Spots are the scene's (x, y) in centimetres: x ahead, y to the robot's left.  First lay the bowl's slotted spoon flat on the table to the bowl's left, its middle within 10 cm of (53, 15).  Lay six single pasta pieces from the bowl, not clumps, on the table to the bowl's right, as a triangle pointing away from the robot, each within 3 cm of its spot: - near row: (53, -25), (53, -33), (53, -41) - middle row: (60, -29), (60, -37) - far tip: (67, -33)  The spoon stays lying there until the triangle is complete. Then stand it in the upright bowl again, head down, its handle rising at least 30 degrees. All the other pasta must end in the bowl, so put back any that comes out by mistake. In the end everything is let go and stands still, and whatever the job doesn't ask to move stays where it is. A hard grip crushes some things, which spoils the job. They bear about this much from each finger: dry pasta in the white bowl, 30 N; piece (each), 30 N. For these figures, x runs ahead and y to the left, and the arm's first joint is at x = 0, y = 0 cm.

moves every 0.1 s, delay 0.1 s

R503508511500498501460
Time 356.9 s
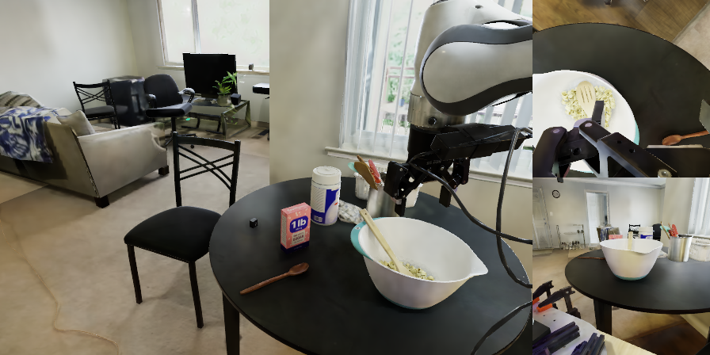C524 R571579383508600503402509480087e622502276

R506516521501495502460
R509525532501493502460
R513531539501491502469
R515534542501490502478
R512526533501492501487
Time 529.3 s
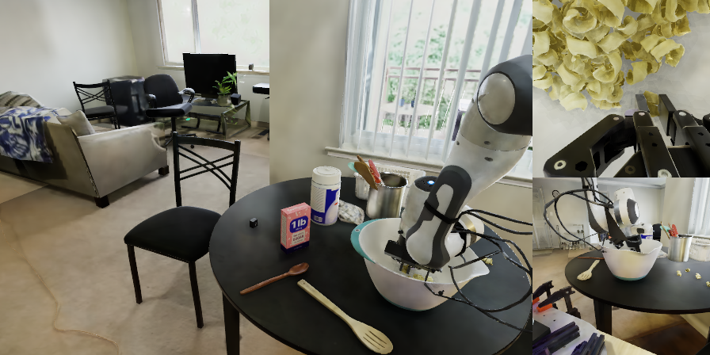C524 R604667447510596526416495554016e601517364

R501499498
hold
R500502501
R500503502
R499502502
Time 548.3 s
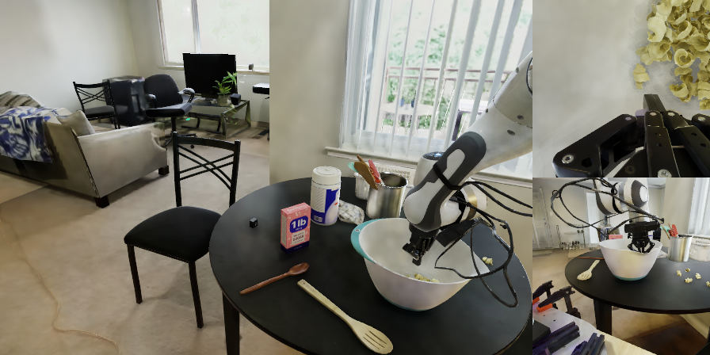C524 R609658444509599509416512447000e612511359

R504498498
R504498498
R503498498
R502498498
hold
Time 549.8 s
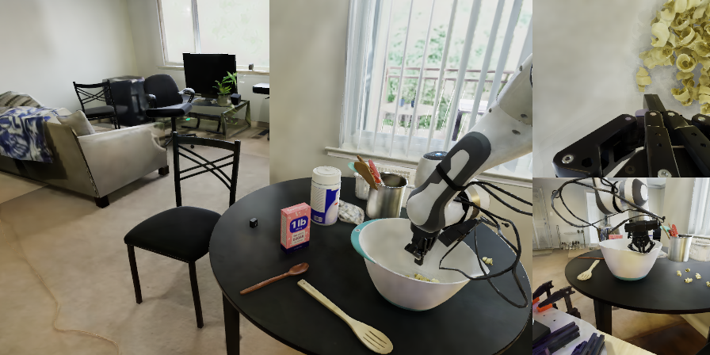C524 R611657443511599509418514445002e612510358

R500512499505493492522
R500516499507491489513
R498520499508489487505
R496522500507489487500
R495518503505492491500
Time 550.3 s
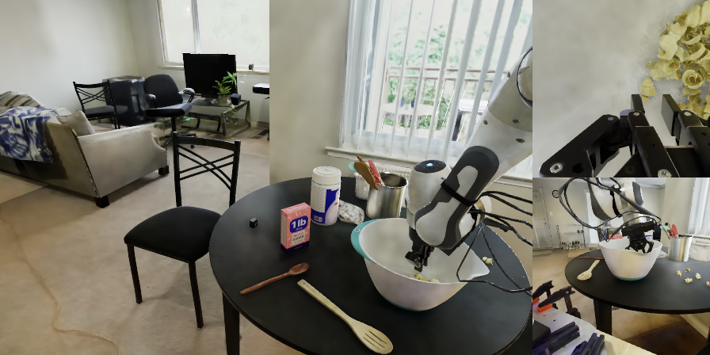C524 R612661441524596517427529438024e607511358

R496515505505494493500
R499512507504494494500
R502511509504496496500
R502512510503497498500
R501512511502498499500
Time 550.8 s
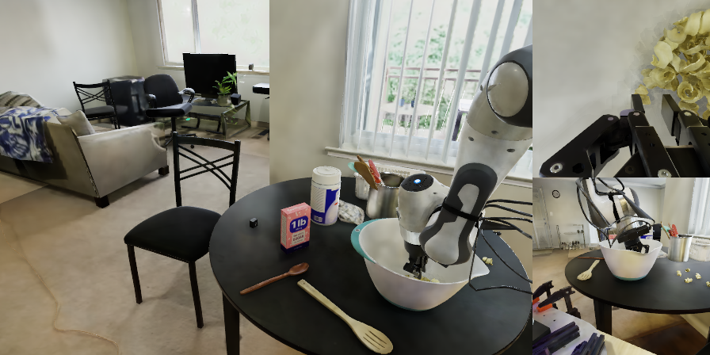C524 R611665440529593520433535435024e600514360

R501511512
R501511513502498500500
R500510514503498500500
R500509514503498500500
R500509513
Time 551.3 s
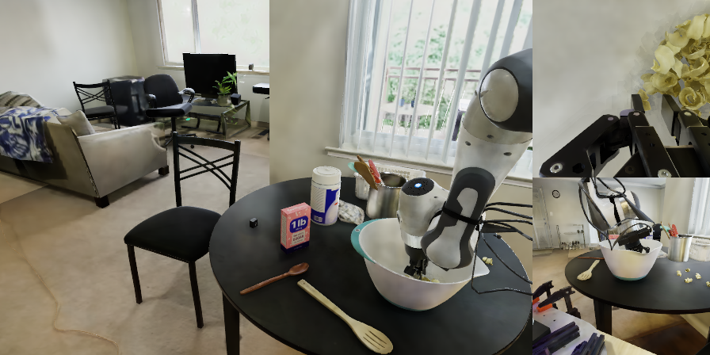C524 R612667440529593521433535435024e599515361

R500508512
R499507511
R499506511
R499506511
R499506510
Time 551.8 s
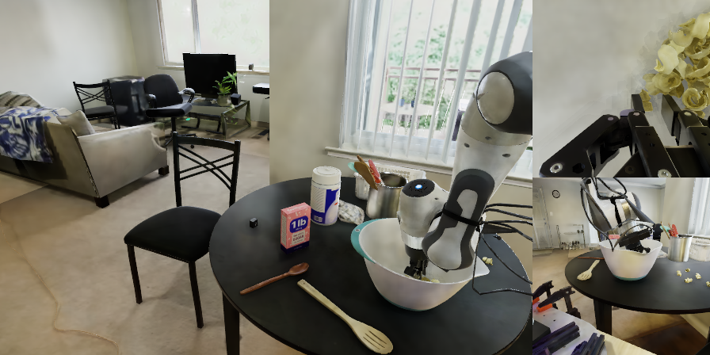C524 R612668441529593521433536435024e598516362

R499505510
R499504508
R499502505
R500500502
R500498500
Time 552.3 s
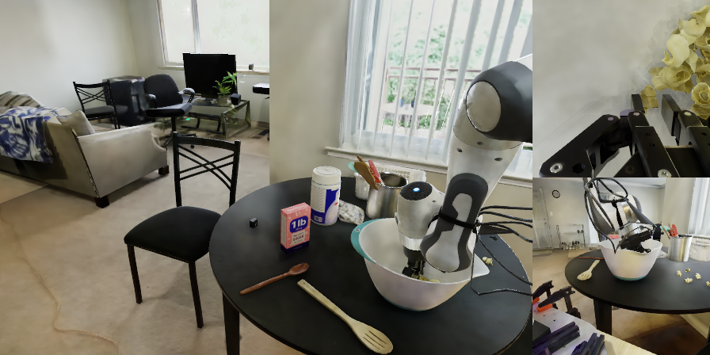C524 R612669443529593523434537434024e597518364

R500498499
R500498499
R500498499
R500498499
R500498499
R500498499
R500498499
R500498499
R499500498498500502500
R498502497496500504500
R497503496495500505500
R497504496495500505500
R497503495496499503500
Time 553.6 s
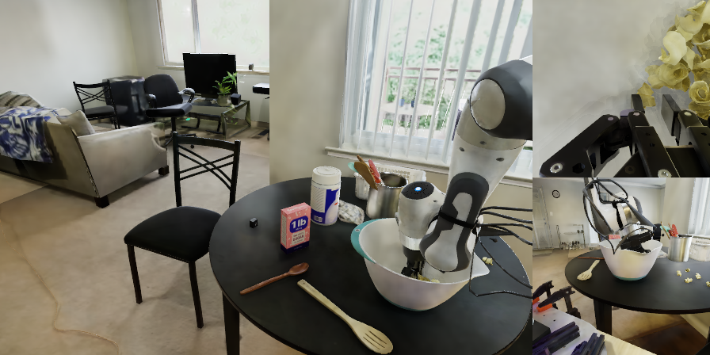C524 R611670443526594521432533434024e599518365

R497504495497499501500
R496504494494499504500
R494505493490499509500
R495505492488499512500
R498501494488499513500
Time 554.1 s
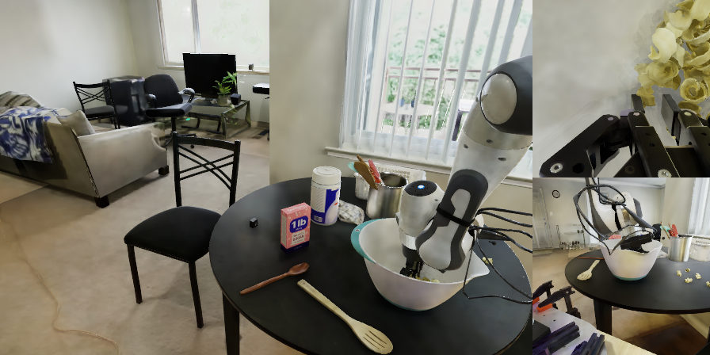C524 R609672442519597516430525433023e605518366

R499501494491498509500
R498500495493498505500
R497501495495498502500
R496502495496498501500
R496502495496498501500
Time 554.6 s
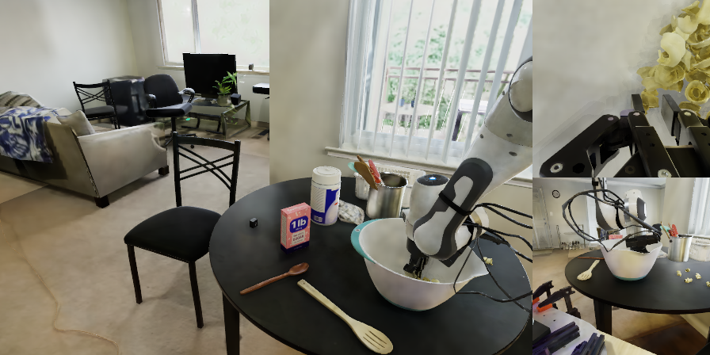C524 R610672442512599511429516432023e614518367

R497502495497499501500
R498501496497499501500
R499501498
hold
hold
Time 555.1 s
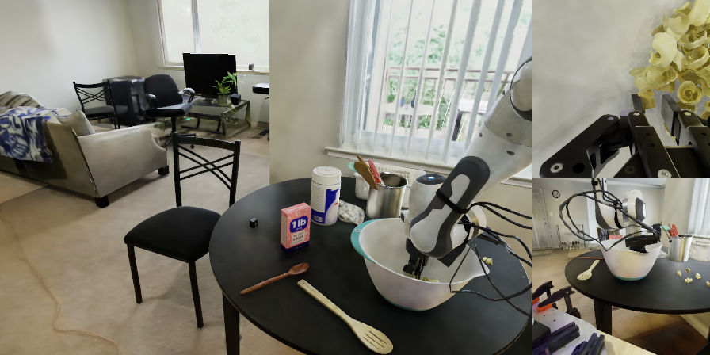C524 R609672440511599508429513431023e614518367

hold
hold
hold
R500500500500500500491
R500500500500500500491
R500500500500500500493
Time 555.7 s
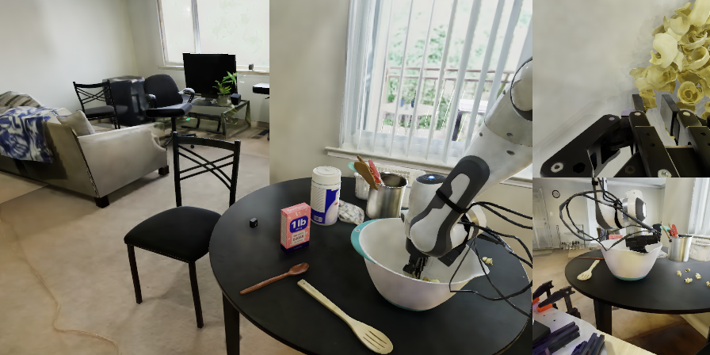C524 R609672440511599508429513431014e614518367

hold
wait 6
R498496501
R496492502
R495486501
R496481500
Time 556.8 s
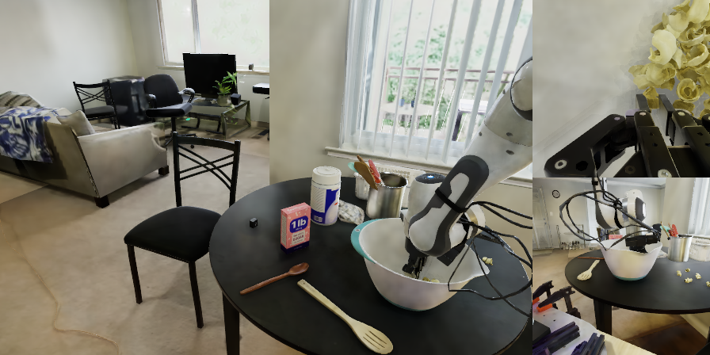C524 R608671441511599508429513431015e614517366

R498483499
R500487498
R501492497
R501496496
R501498495
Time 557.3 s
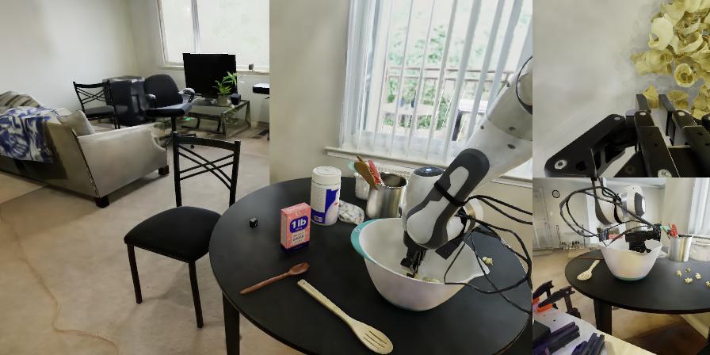C524 R607668442511599508429513431015e614516364

R501498495
R500498497
R500498499
hold
hold
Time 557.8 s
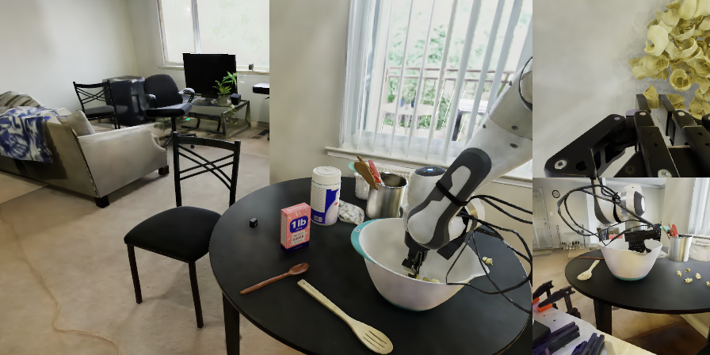C524 R607667441511599508429513431015e614515363

hold
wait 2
R498488500
R497474498
R495453496499500502500
R495435494498500504500
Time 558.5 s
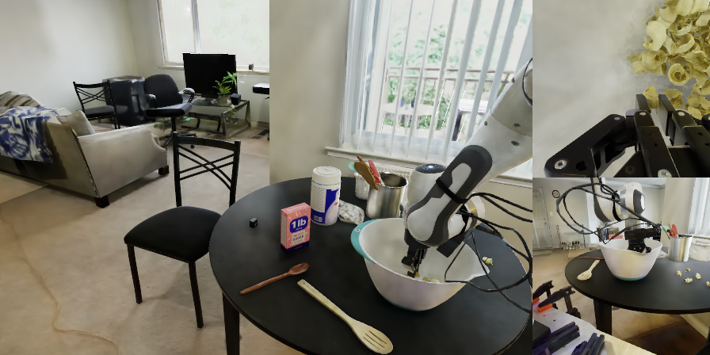C524 R606663441510599508429512431015e615512359

R498423493497499505500
R502418492496499506500
R518426499495499507500
R532437507494499509500
R542458516495499508500
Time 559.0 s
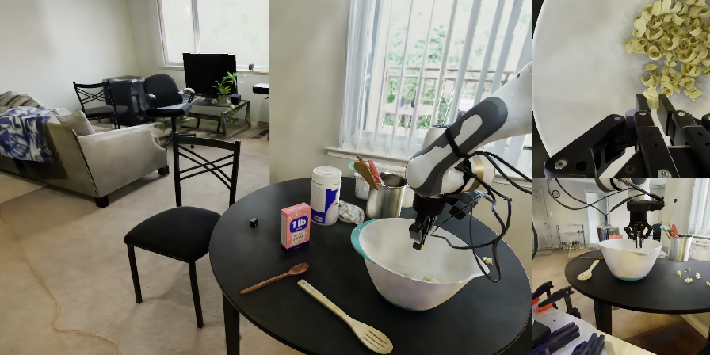C524 R608635440500600502429502430015e617502345

R546476524496499507500
R544490527496499506500
R530500523497500505500
R529505526497500505500
R532508528497500505500
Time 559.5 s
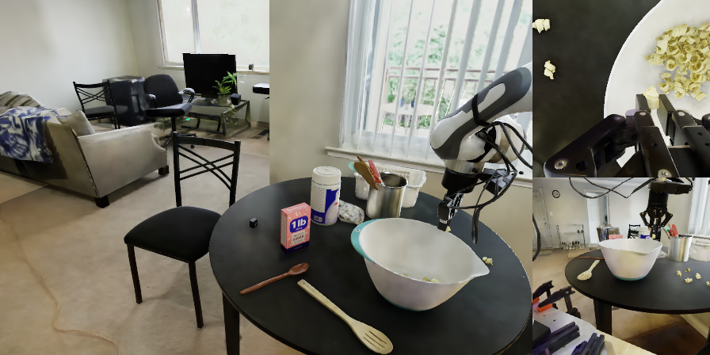C524 R623627444493600499430494429015e621502343

R539508532496500505500
R532508528497500504500
R533514529496500505500
R533521528496500506500
R538525530495500507500
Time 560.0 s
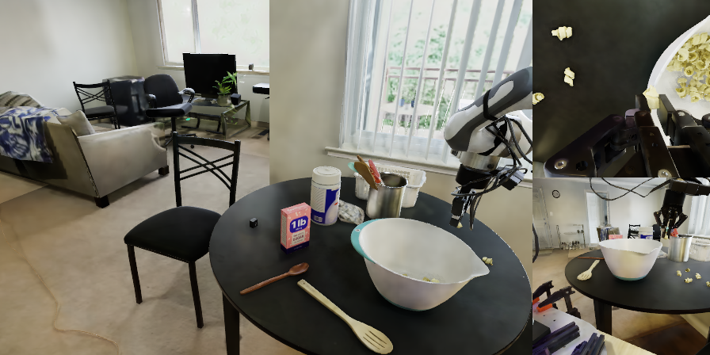C524 R635628450487599495431488429015e627506350

R533537527495501507500
R526547524495501508500
R518554520495500508500
R508558515495500507500
R502558512495500506500
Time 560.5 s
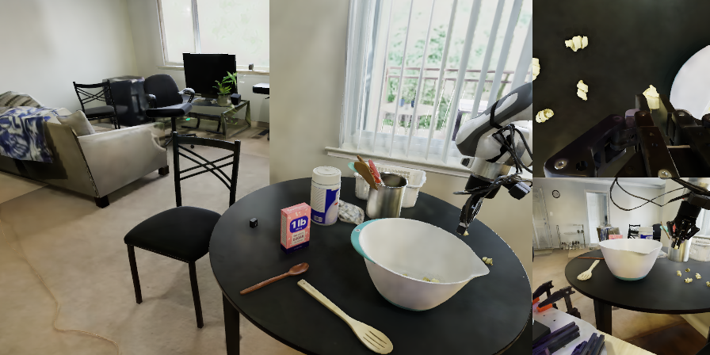C524 R643641454478597490433478429015e634515360

R497557509496500505500
R498543509498500503500
R498541509499501502500
R498539510499501502500
R497538509
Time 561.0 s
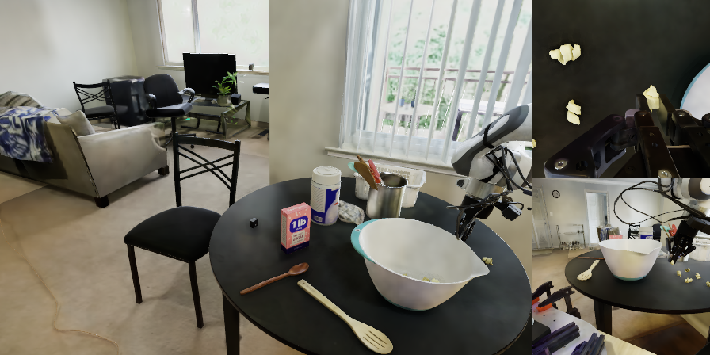C524 R640656453472595485435470430015e638523367

R498538510500501501500
R499535510500501501500
R501527510
R502524510
R502521510
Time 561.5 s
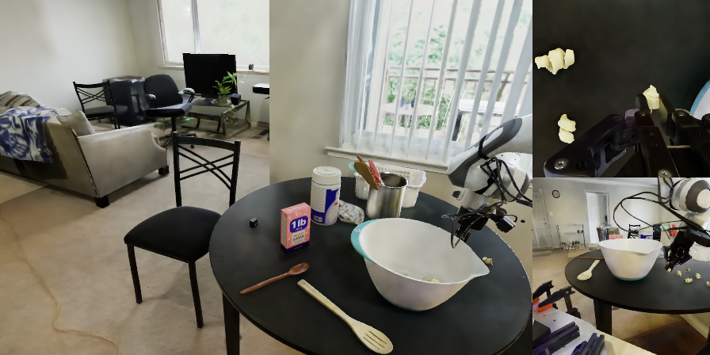C524 R638664452470594484436468430015e639528371

R501521509
R501521509
R501522508
R501522508
R501521508
